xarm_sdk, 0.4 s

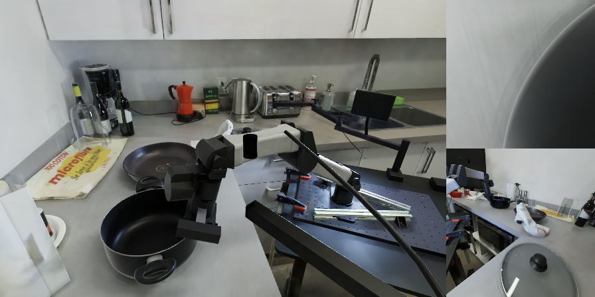R 395 342 62, 21 7 -97, 92 33 22, 16. Camera 147 779 543, 33 -83 -45, -93 -36 0
arm.set_servo_cartesian([394.9, 342.0, 62.0, 167.2, 0.6, 109.9])
arm.set_gripper_position(183)

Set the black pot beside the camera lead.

arm.set_servo_cartesian([391.3, 341.0, 60.3, 168.3, 0.7, 110.0])
arm.set_gripper_position(0)
